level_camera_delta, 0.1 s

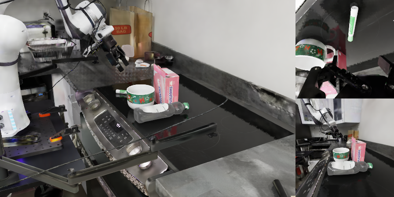R -104 454 1428, 56 82 -12, 21 0 98, 88. Camera 584, 0 39 92, 100 0 0

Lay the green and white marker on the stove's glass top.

R498496498500500501501
